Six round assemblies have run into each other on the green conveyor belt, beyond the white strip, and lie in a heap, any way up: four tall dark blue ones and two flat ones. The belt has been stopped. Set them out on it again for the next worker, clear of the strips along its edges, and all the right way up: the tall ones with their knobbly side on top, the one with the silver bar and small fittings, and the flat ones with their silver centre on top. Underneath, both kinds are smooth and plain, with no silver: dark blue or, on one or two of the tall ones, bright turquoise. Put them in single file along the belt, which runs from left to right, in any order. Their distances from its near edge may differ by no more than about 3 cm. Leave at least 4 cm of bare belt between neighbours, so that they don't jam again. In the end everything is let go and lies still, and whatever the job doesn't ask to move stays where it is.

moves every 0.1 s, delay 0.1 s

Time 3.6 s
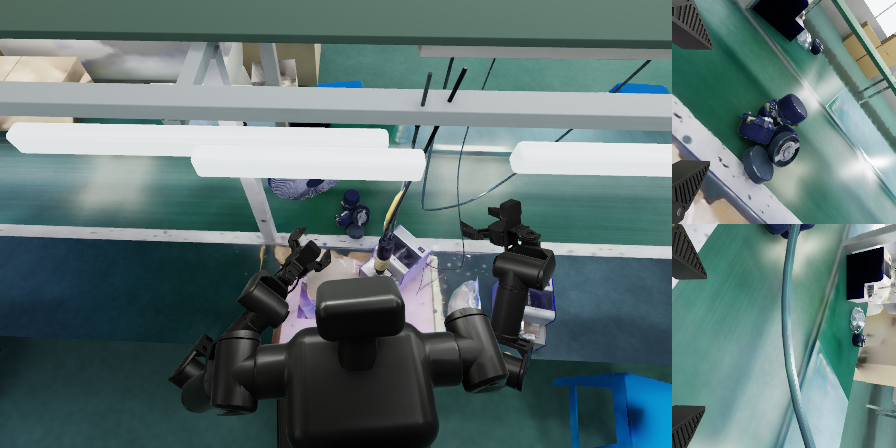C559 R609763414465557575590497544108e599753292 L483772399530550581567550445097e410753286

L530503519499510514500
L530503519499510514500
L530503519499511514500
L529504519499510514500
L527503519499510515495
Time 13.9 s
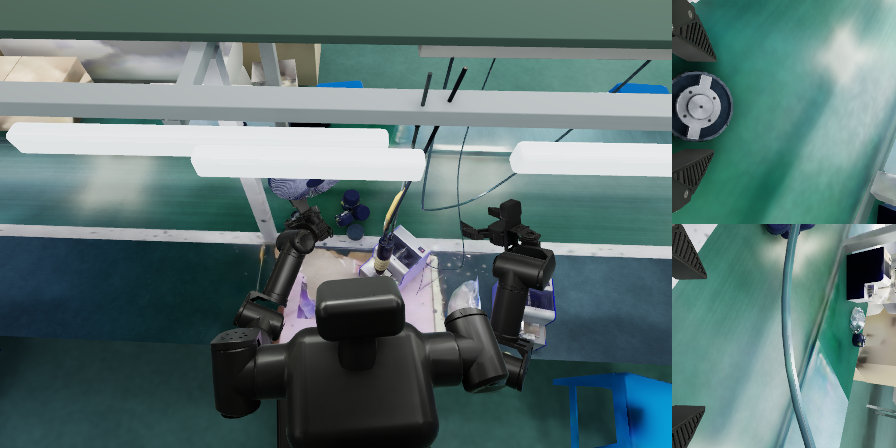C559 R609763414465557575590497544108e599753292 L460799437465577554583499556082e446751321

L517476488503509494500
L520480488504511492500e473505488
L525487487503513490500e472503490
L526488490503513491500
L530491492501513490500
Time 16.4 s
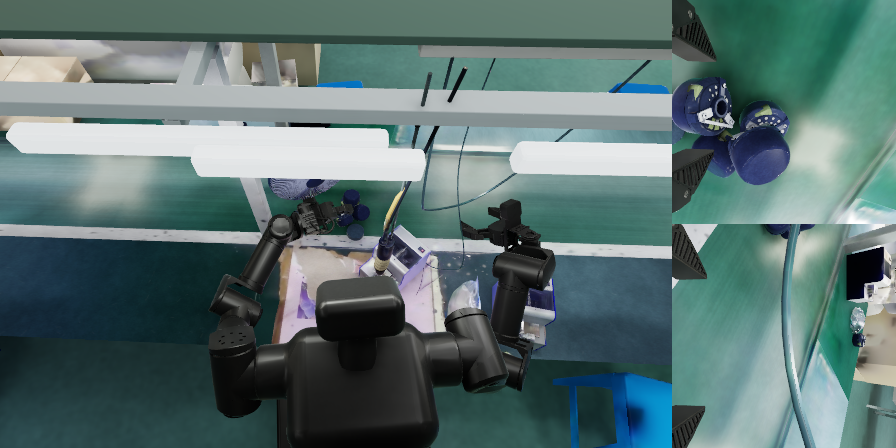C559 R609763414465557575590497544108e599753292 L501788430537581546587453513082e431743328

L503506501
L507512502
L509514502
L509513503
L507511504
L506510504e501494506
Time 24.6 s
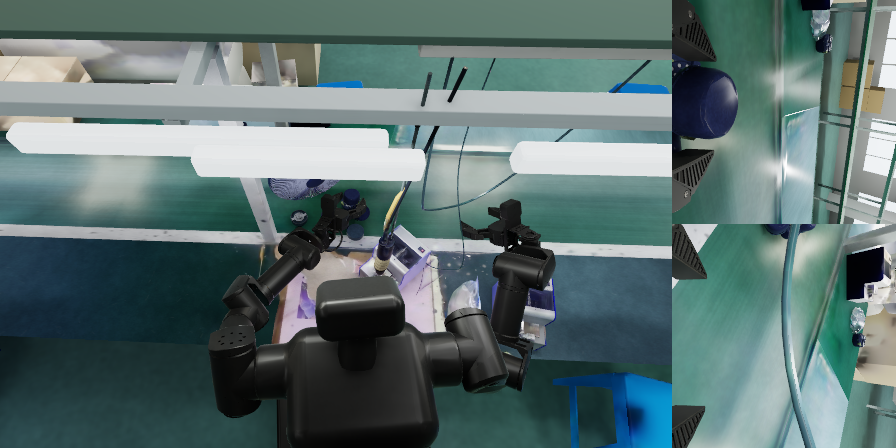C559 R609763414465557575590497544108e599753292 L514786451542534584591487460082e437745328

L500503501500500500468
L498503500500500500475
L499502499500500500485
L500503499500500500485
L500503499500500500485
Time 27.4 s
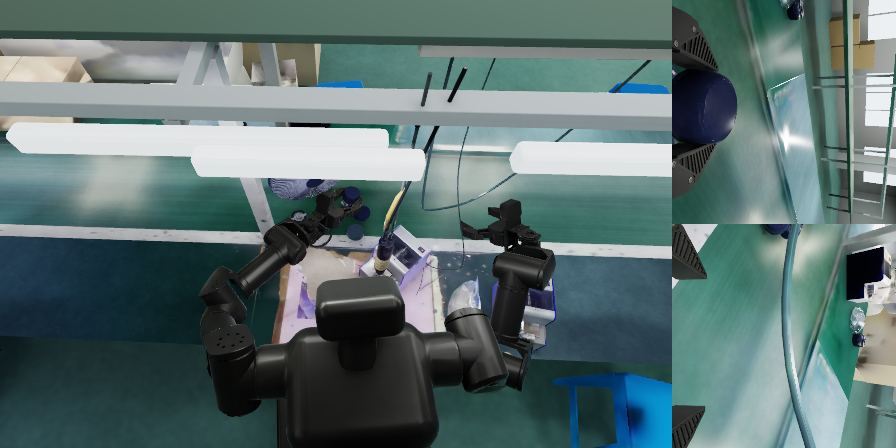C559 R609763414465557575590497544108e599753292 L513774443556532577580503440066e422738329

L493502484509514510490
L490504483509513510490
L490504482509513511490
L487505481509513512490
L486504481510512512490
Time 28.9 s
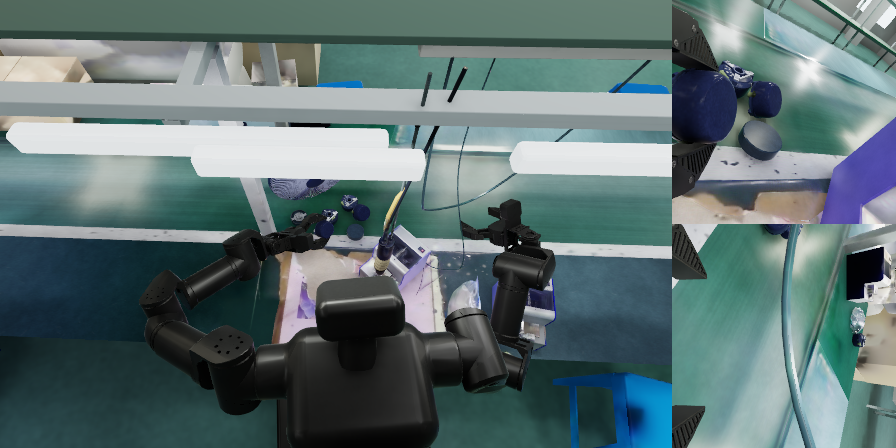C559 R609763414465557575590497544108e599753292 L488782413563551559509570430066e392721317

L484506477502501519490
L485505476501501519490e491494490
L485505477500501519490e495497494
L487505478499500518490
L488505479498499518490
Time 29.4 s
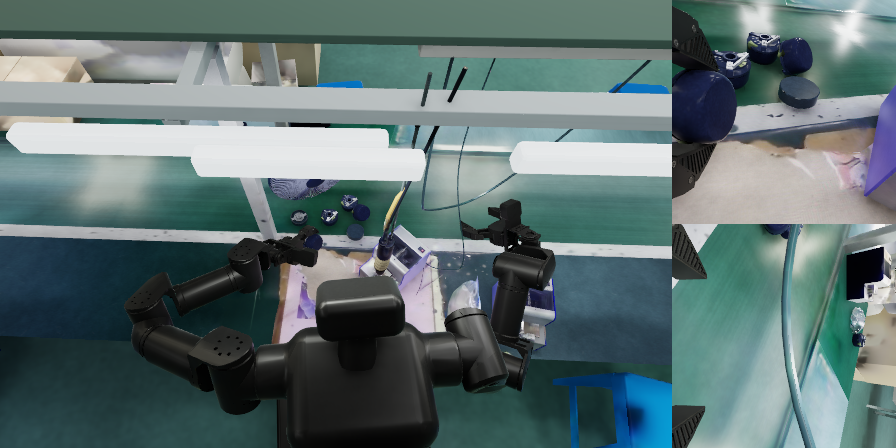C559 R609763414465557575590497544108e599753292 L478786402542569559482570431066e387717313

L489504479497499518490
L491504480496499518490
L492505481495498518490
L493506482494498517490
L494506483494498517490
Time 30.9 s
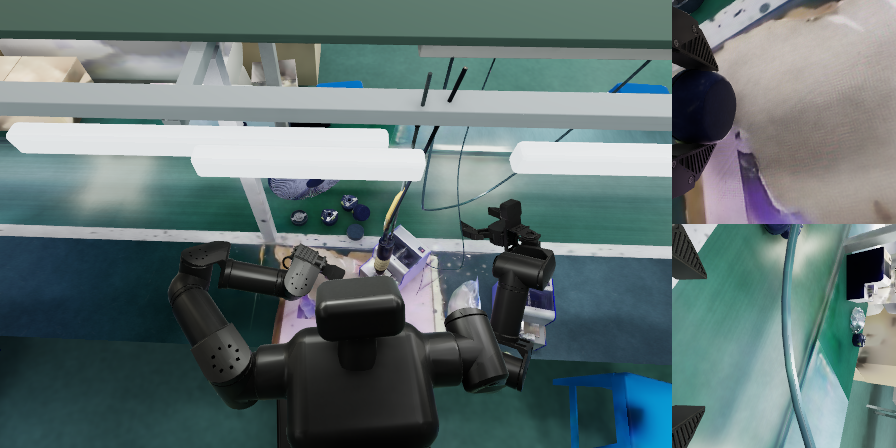C559 R609763414465557575590497544108e599753292 L465796383476589539454525415066e409712338

L500504500
L500505500
L500505499500500500517
L501504499500500500517e500508497
L501502500500500500514e500507497
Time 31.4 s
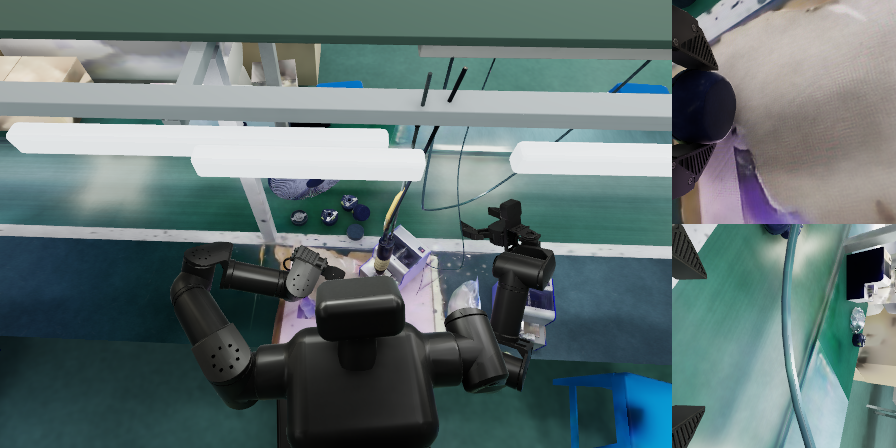C559 R609763414465557575590497544108e599753292 L464797383475589539454524414071e410713338

L499502499499499500506
hold
hold
hold
hold
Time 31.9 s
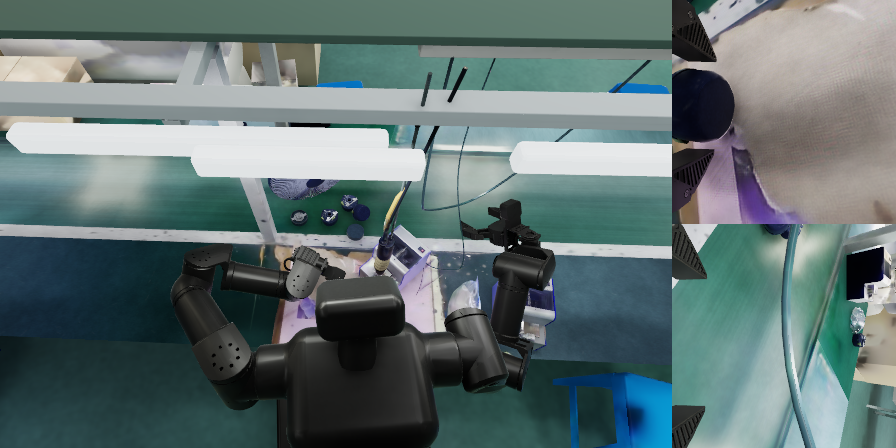C559 R609763414465557575590497544108e599753292 L464798383475589538455524414081e409714337

L501501499497504494500
L502500499494508487500
L501498499493508484500
L503496500493508483500
L502497501493508483500
L499497503494507484500
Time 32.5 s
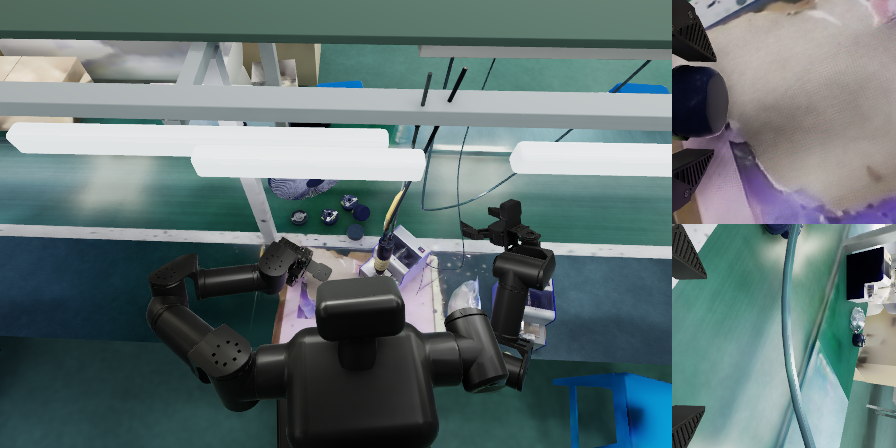C559 R609763414465557575590497544108e599753292 L466798381502596529448525418081e395714325

L499497503494507485500
L499498502493507484500
L498498503493507484500
L496499503494507485500
L497500503494508485500
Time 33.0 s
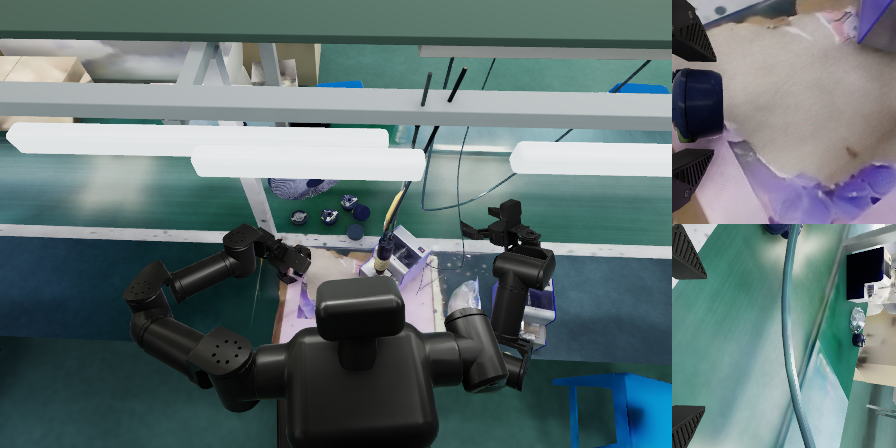C559 R609763414465557575590497544108e599753292 L467797381534593513444531423081e388711318

L496501502493507485500
L498501503493507485500
L499501502493508485500
L499501502493508485500
L498502503493507485500
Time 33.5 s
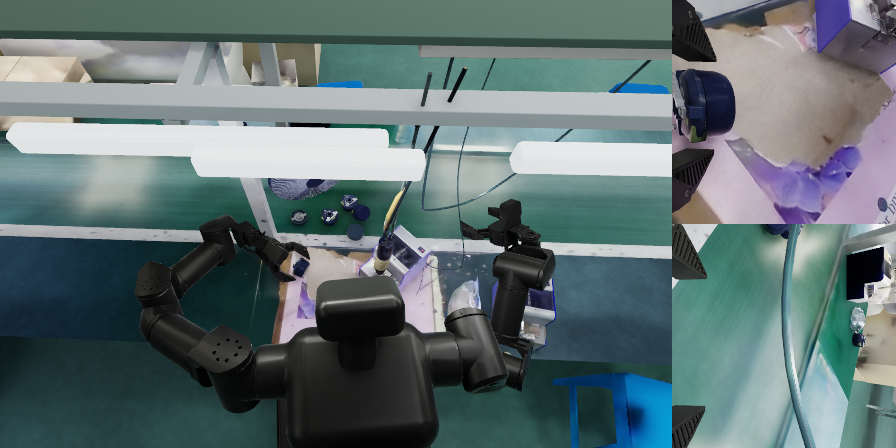C559 R609763414465557575590497544108e599753292 L467796380560580494442538428081e393715322

L497503503495503492469
L497505503498500499469
L500501501500500500475
L501500499500500500487e501505498
L500501499500500500487
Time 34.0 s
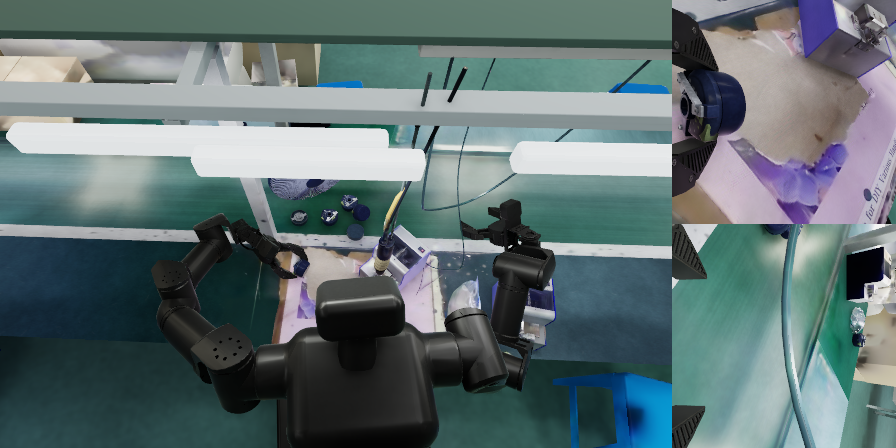C559 R609763414465557575590497544108e599753292 L467796381567573487443540428064e400720327

L501500499500500499487
L500495500
L500490500
L500481501
L500476501
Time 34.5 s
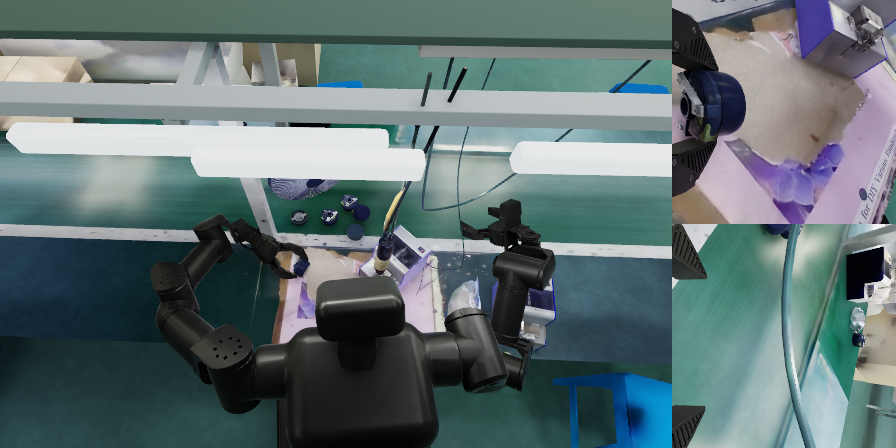C559 R609763414465557575590497544108e599753292 L467794380567573487443540428064e399720326

L500483501
L500493502
L500498501
L500498501
L501498501
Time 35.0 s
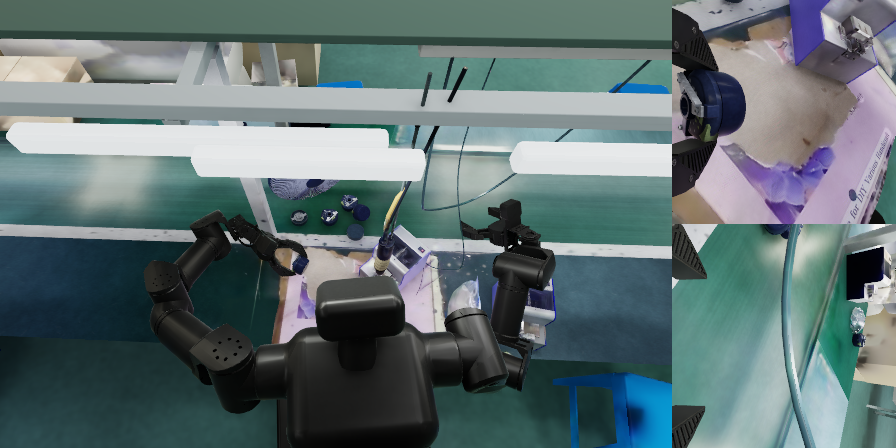C559 R609763414465557575590497544108e599753292 L467790381567573487443540428064e396717325

L501498501
hold
hold
hold
L495489501502501501490
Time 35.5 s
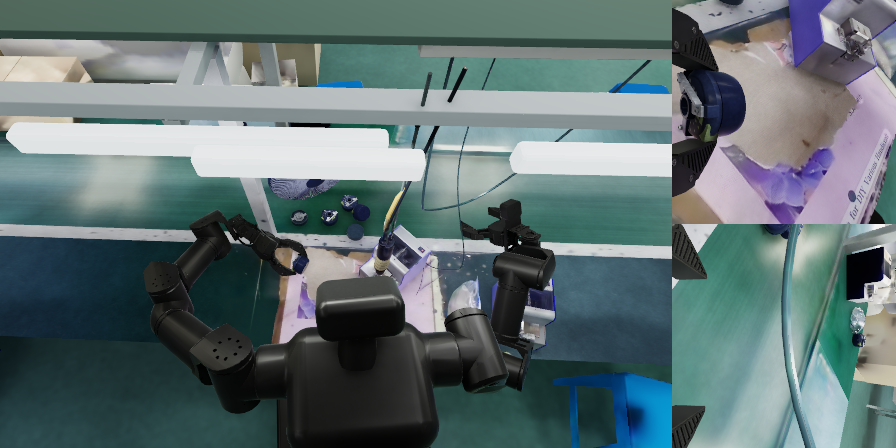C559 R609763414465557575590497544108e599753292 L467789381568573487443540428064e396717325

L490479502504502501490
L481482507511505502490
L477492507516508503490
L473497508517508504490
L470497511517507504490
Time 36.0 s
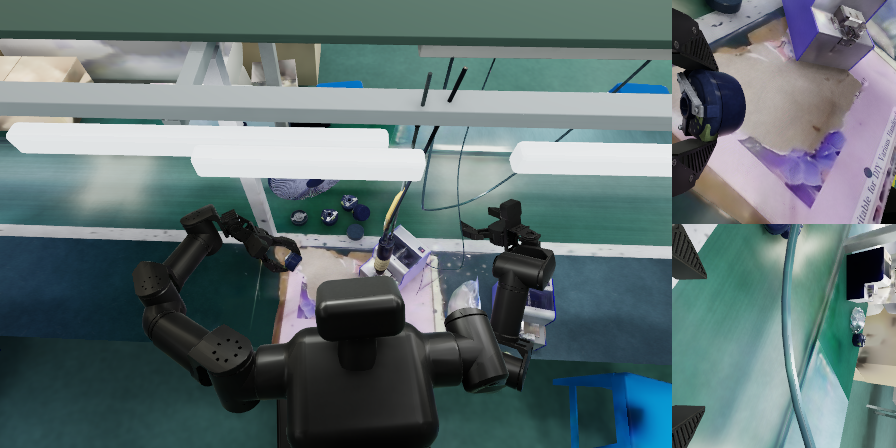C559 R609763414465557575590497544108e599753292 L459784382564577493435549442064e393714323

L469497512516508504490
L468497512515508504490
L467496514515507504490
L465496514515507505490
L466495514514508505490
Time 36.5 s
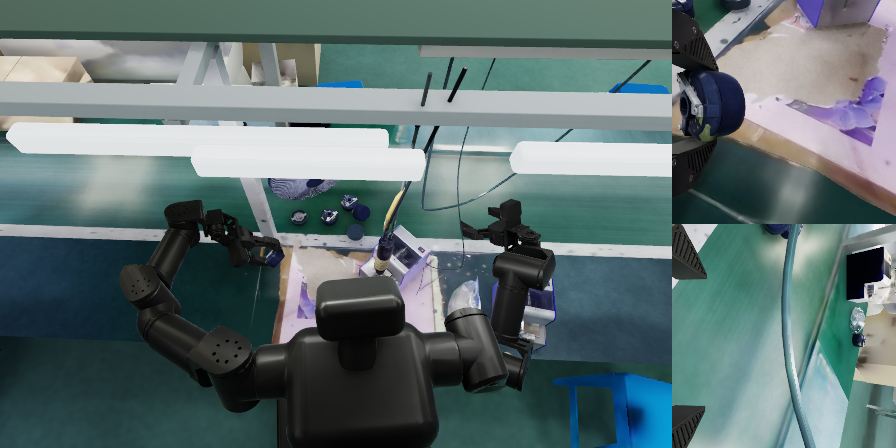C559 R609763414465557575590497544108e599753292 L444785387557582507423556468064e390710321

L467494515514508504490
L468495517514507504490
L469495517514507505490
L470496516514508506490
L472496517514509506490
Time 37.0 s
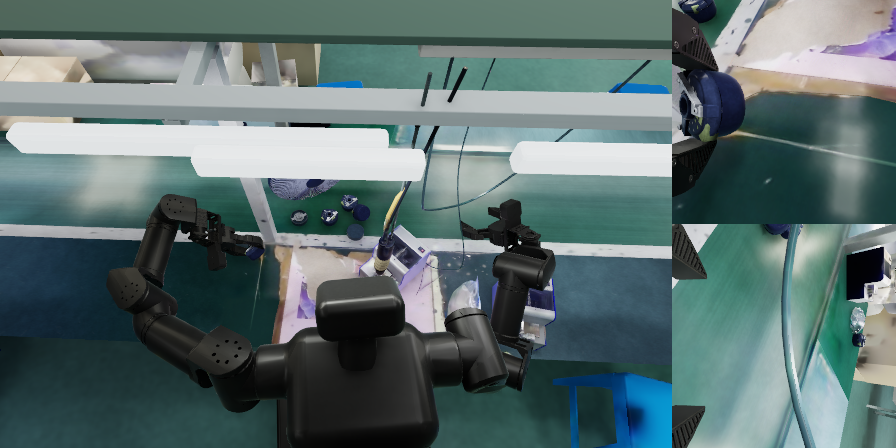C559 R609763414465557575590497544108e599753292 L426784395550584520415552495064e389707320

L474497519514509506490
L475497521514510506490
L477499522514510507490
L480501523514509508490
L484503525514509508490
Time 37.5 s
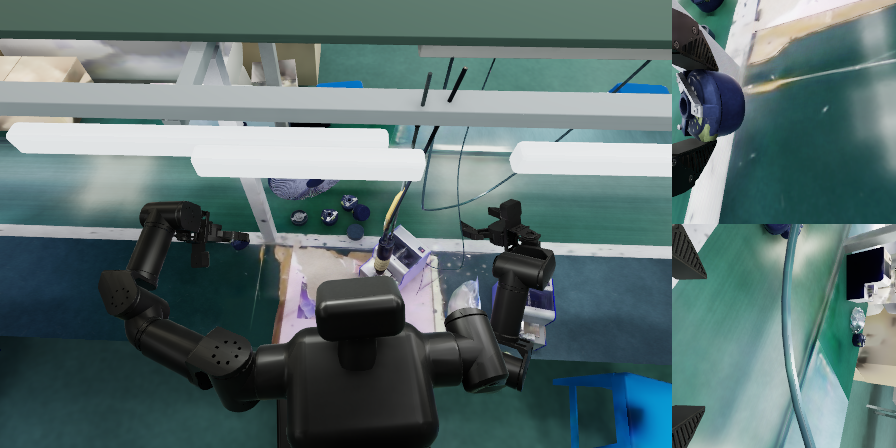C559 R609763414465557575590497544108e599753292 L413784406544583533411539522064e386705317

L487505527513510508490
L492507528512510508490
L497508530512509508490
L501509529512508508490
L502511526510507507490
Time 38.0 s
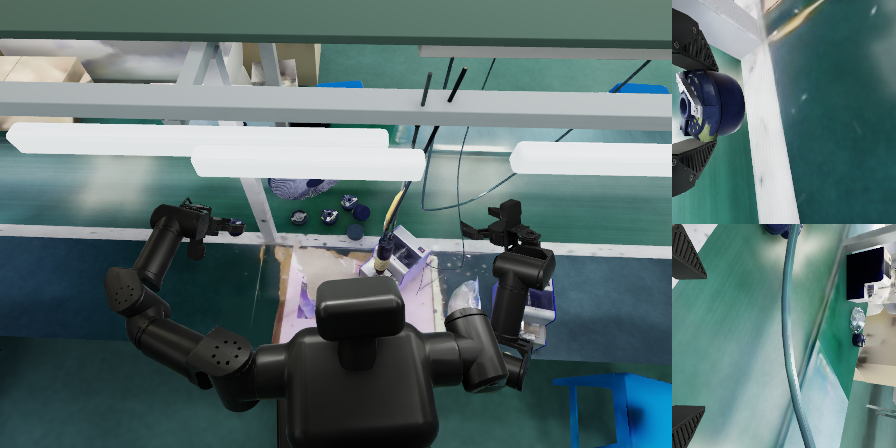C559 R609763414465557575590497544108e599753292 L408787421539580546412517544064e387707318

L504513524509507506490
L505512522508506506490
L504513518506505506490
L504512516506504505490
L502509509503502503490
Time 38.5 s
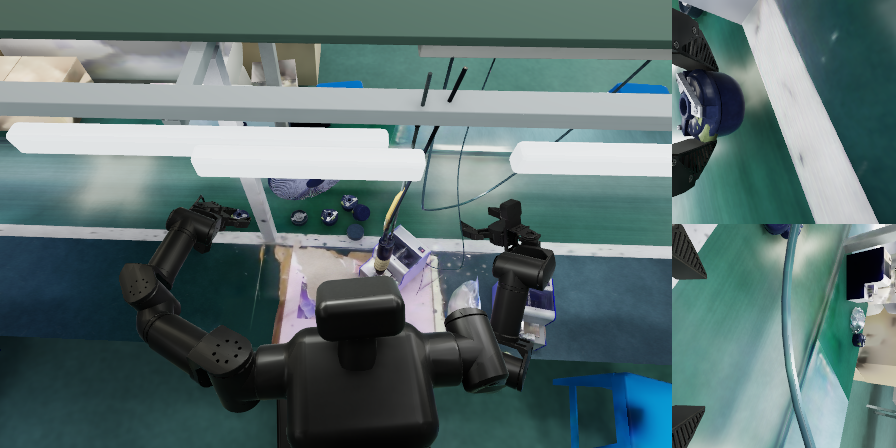C559 R609763414465557575590497544108e599753292 L410792434536576555417499556064e391710322

L501509505502501502490
L501508508503502502490
L502509506503502502490
L501508504
L500507503
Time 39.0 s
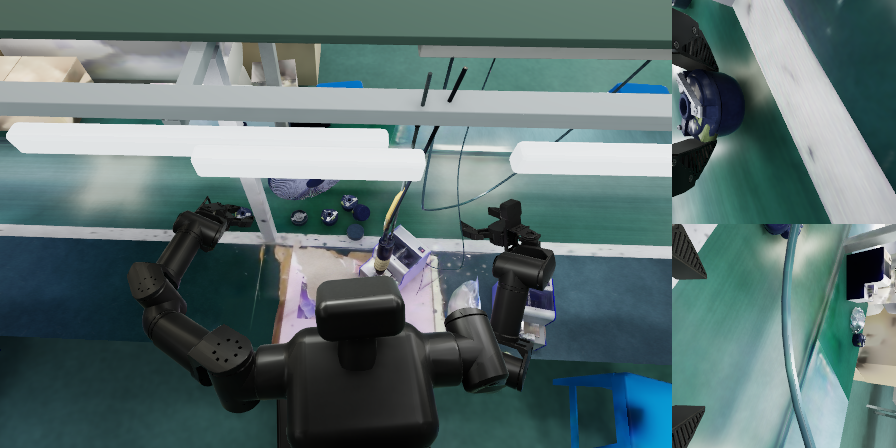C559 R609763414465557575590497544108e599753292 L411795438535574557419493558064e393713323

L501507503
L500505502
L500505501
L500506501
L499507500500500501519
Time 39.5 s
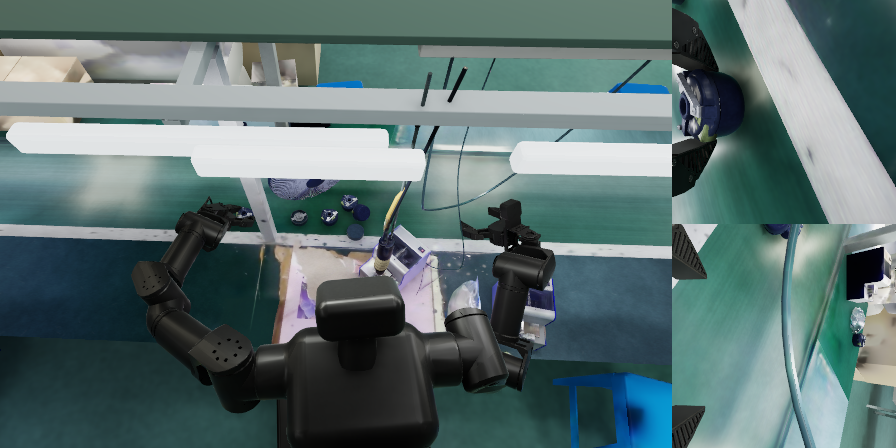C559 R609763414465557575590497544108e599753292 L412797439535574558419493558064e395714325

L499507498499500501519
L499505497499500501515
L499501500500500500506
hold
hold
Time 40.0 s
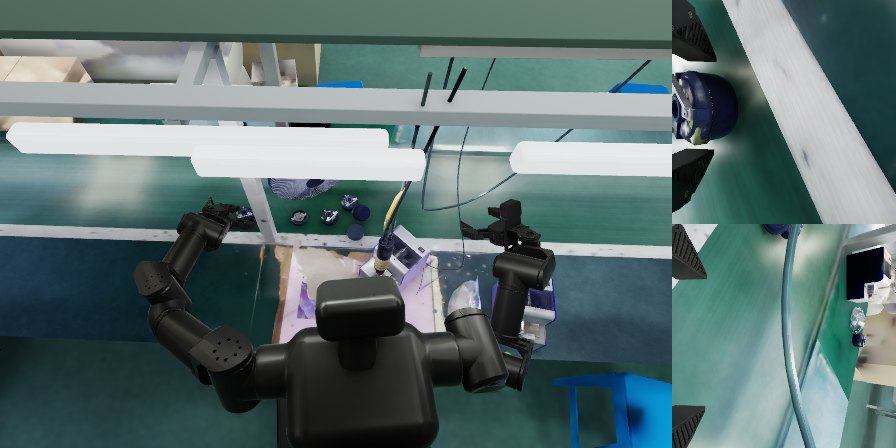C559 R609763414465557575590497544108e599753292 L412799439534574558419492558081e395715325

hold
hold
L497492490498498494500
L493483482496496487500
L486482475496495484500
L488487472495494483500
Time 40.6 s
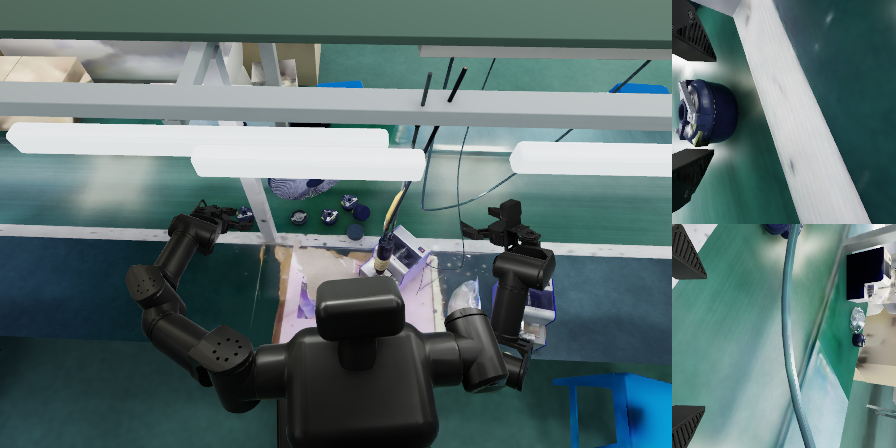C559 R609763414465557575590497544108e599753292 L411795434542572556417505555081e392713321

L490493469494494484500
L492493470494494484500
L494496469492494485500
L495497469491493485500
L499496472491493485500
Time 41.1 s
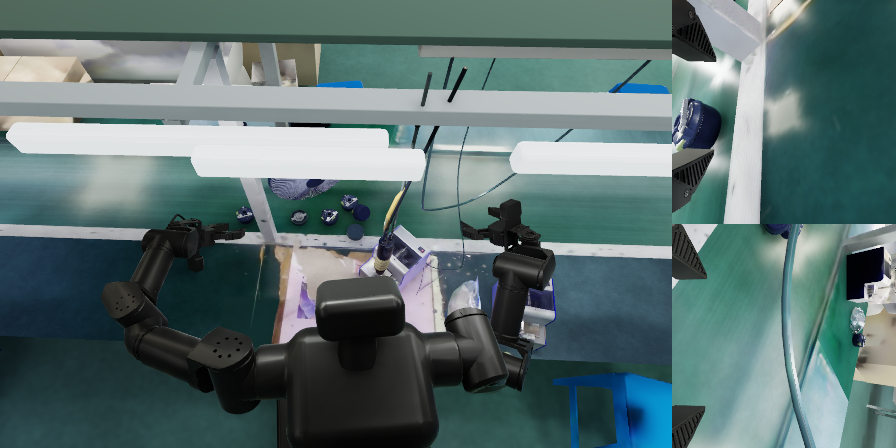C559 R609763414465557575590497544108e599753292 L407792418556564553418537543081e384711311

L500497472491493485500
L505496475491492486500
L506497476490492487500
L511495479489492486500
L513495481489491487500
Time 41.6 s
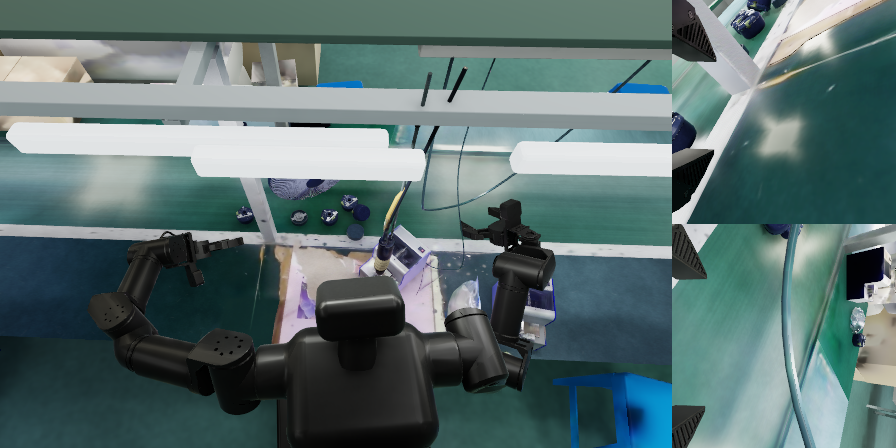C559 R609763414465557575590497544108e599753292 L410789405565556551427564523081e381709305

L516494484489491488500
L518494485488492488500
L521493489488492488500
L522493491489491488500e499506492
L525493492489490489500e499507491
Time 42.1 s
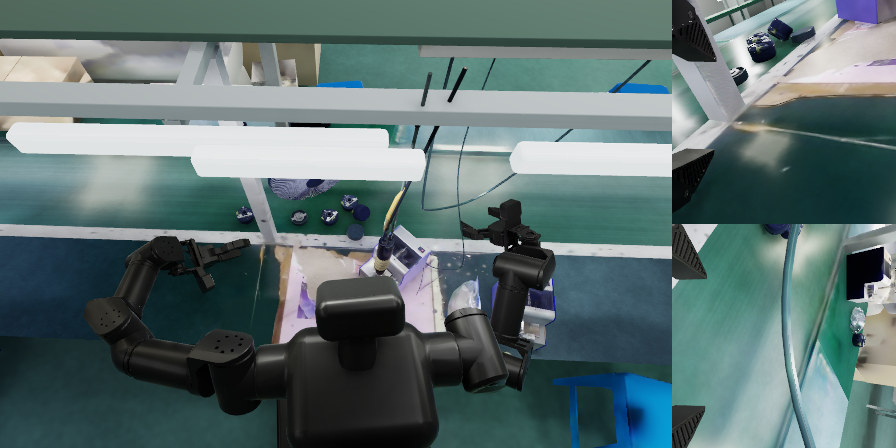C559 R609763414465557575590497544108e599753292 L420786398569551550442582496081e380710302

L526494492488490489500
L528494495488491489500
L528495497488490490500
L530495498488490490500
L531496497488490490500
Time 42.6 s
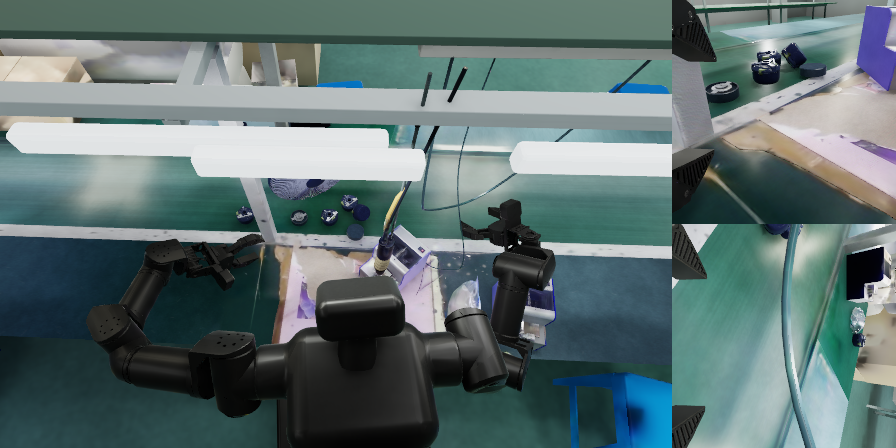C559 R609763414465557575590497544108e599753292 L435782396570548553463587468081e379712298

L532496499489490490500
L533497499489490491500
L534497501489490491500
L534497502489490490500
L534497504489490490500
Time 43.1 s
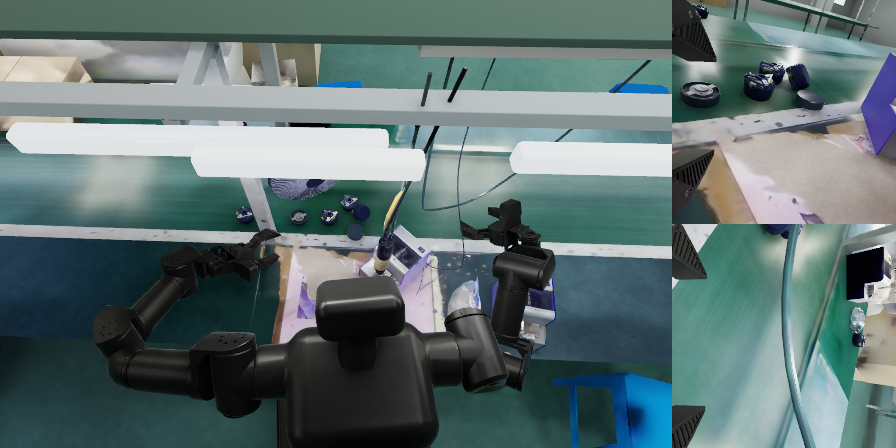C559 R609763414465557575590497544108e599753292 L450780398567548557488583446081e379713295

L536498504490490491500
L537498506490489491500
L536498507490489490500
L536498508491490490500
L534499510492489491500e513523507
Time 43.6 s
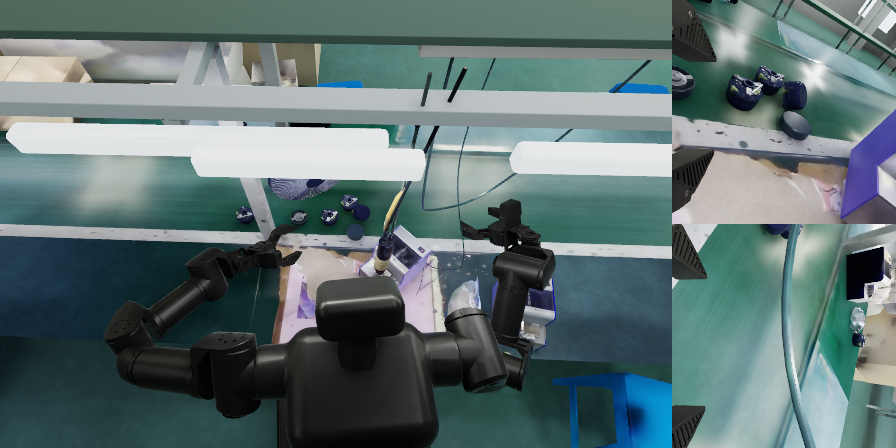C559 R609763414465557575590497544108e599753292 L467780402562548562514571431081e382719298

L535499511492488491500e516526508
L535500511491488490500
L534500513492489491500
L533500515493488491500
L532501515493488491500
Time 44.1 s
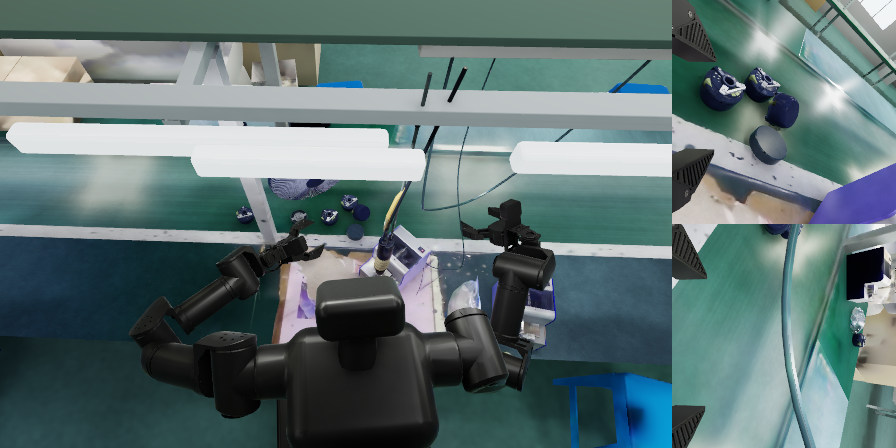C559 R609763414465557575590497544108e599753292 L483781409555549568541555427081e391731303

L531502515493488491500
L530504517493487491500
L529505518493487490500
L528506518494487490500e541528508
L526507518494486491500e543526506
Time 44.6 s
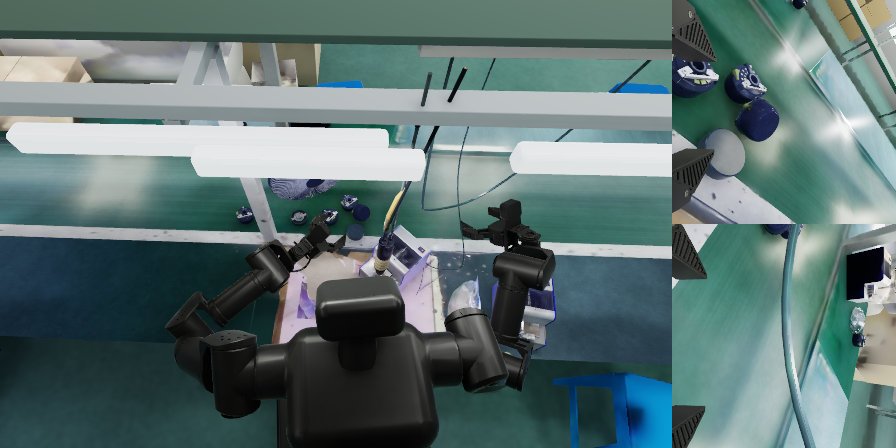C559 R609763414465557575590497544108e599753292 L499783417547549574565538434081e407743310

L526508516494486491500
L524507517495487491500
L521508515495488491500
L518509515495488492500
L516509514496488493500
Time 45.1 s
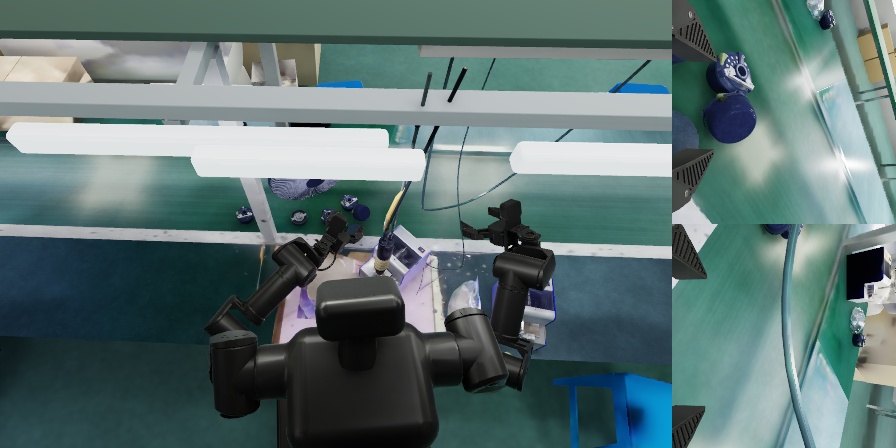C559 R609763414465557575590497544108e599753292 L511786426536549579583521449081e428753313

L515508512496490493500
L509506506497494495500
L505504507498494496500
L505505508499493496500e510499505
L508504506499494496500e508497507
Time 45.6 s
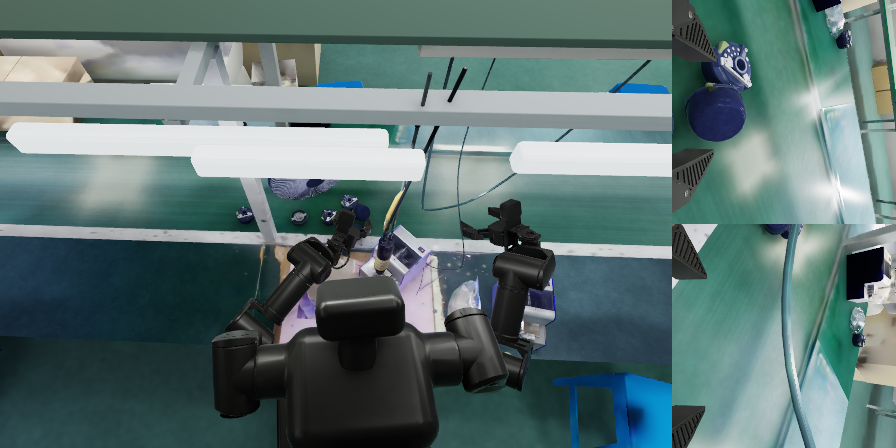C559 R609763414465557575590497544108e599753292 L517789431529550582592510462081e440756313

L505504506499495497500
L506501506499495496500
L504503505499495496500
L502503503499496497500e500496506
L501504503499495497500e500496507
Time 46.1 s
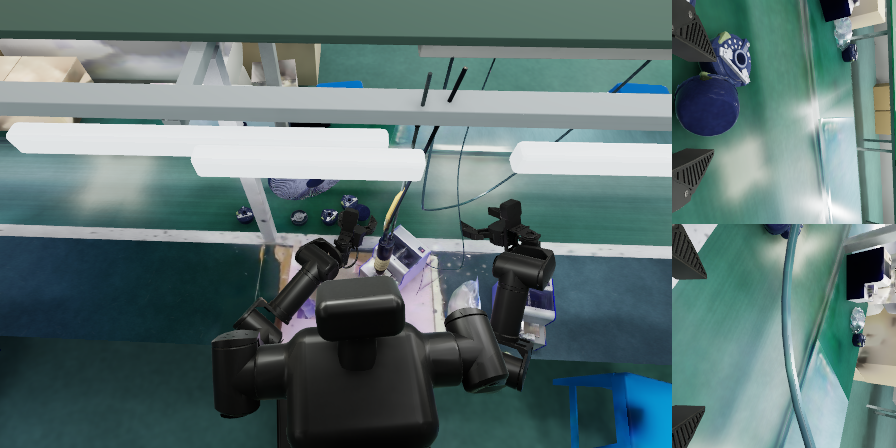C559 R609763414465557575590497544108e599753292 L520791433524550583595503470081e445755315

L500503506500494497500
L502503503499497498500
L502501500
hold
L499499501
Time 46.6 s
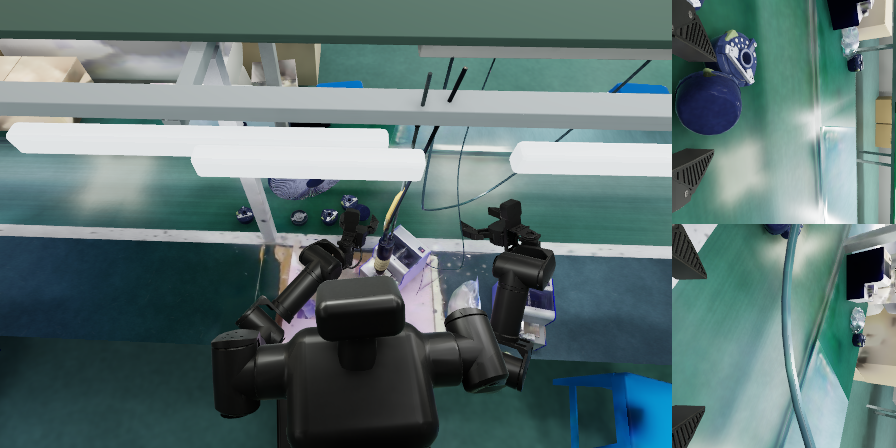C559 R609763414465557575590497544108e599753292 L520792434521550584597500475081e447754316

L499499501
L499499501
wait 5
L501506504
L501512507
L502514508
L504513508e503492512
L504510508e501491513
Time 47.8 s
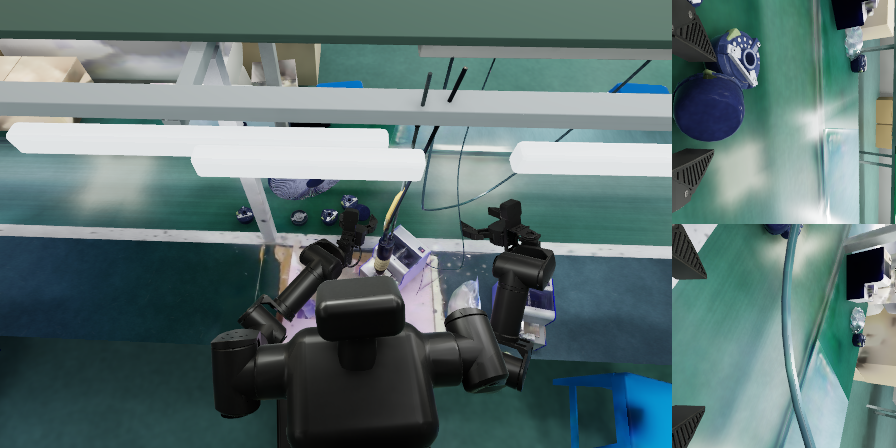C559 R609763414465557575590497544108e599753292 L521796437522550584597499476081e448754318

L501509508
L500509506
L503507504
L503504503500500500469
L502501501500500500469e499496505
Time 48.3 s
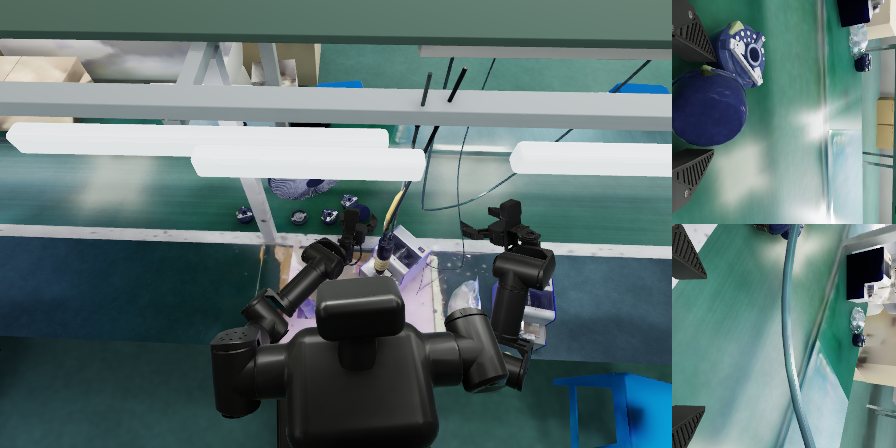C559 R609763414465557575590497544108e599753292 L521800440521550584597500476078e450751322

L502500499500500500475e497497505
L500501500500500501482
L500501500500500500482
L500501500500500500482
L501495499
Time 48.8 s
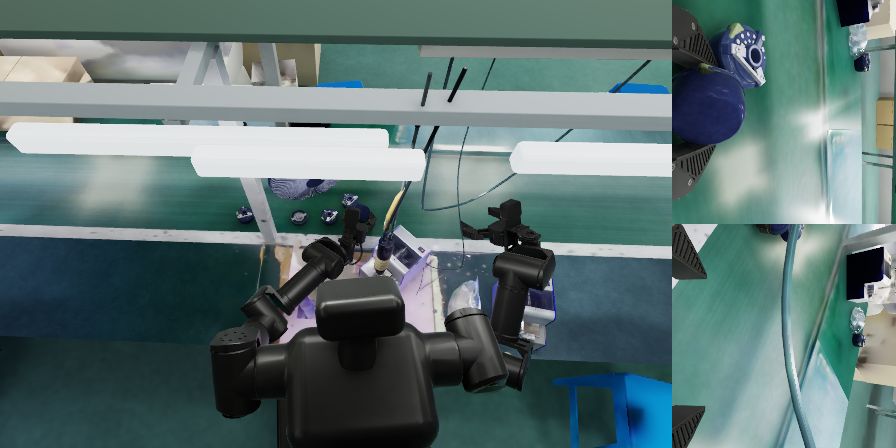C559 R609763414465557575590497544108e599753292 L521800441521550584597500476069e449750323

L501488499
L501478500
L499471502
L500479502e490494508
L500491502e493495506
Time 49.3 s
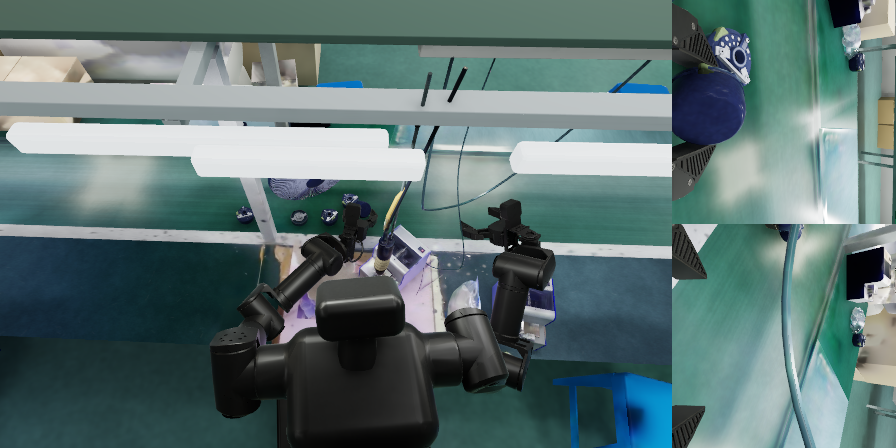C559 R609763414465557575590497544108e599753292 L522792440521550584597499476069e447749324

hold
hold
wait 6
L491490496
L483481492
L479481491502506502490
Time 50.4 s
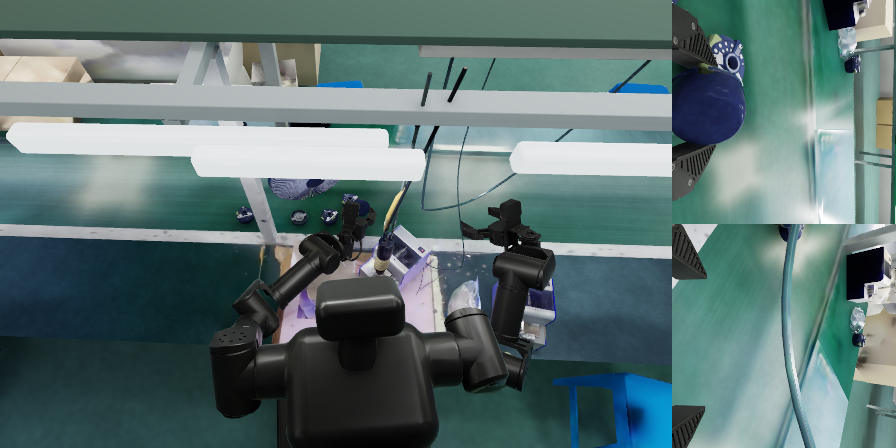C559 R609763414465557575590497544108e599753292 L519789439521550584597500476069e442748325

L481487489502512505490
L479492488503515508490
L484490489505518507490
L483493489505518508490
L481494489505517509490
